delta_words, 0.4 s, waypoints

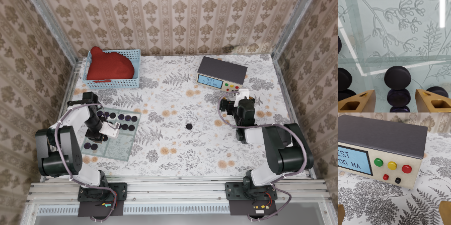R 275 852 551, 3 36 93, 100 -1 -3, 93. L -341 904 401, 0 100 -1, -19 -1 -98, 40. Camera 944, -3 87 49, 100 4 0

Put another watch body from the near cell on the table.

R right 0 L right 1 down 24 near 3 tipaway 0
